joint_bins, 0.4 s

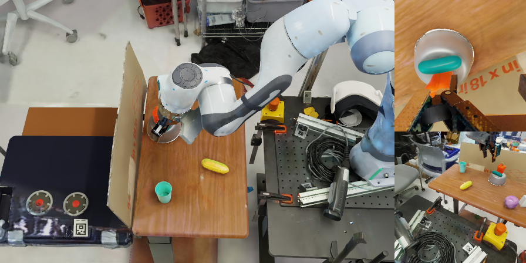R joints 3 23 0 -113 -19 150 44, 674 8 136, 25 -15 -96, 45 89 -2, 69. Camera 517 695 1250, 4 -52 -85, -100 -8 0

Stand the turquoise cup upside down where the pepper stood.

162 133 116 131 108 117 196 197
